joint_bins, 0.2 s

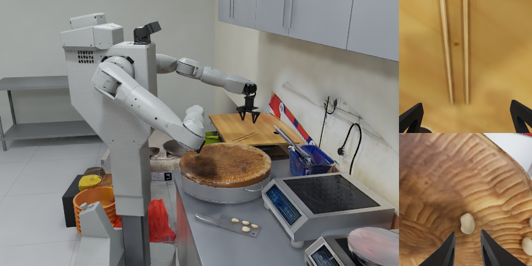R joints -60 -17 96 107 35 27 84, 334 142 163, 0 0 -100, -52 86 0, 27. L joints 66 64 -82 -62 -16 -42 67, 617 593 201, 0 -3 -100, -76 65 -2, 89. Camera 563 -1684 935, -11 93 -34, 99 12 0

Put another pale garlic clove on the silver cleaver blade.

129 128 129 125 131 129 125 78 128 128 128 128 128 128 128 255
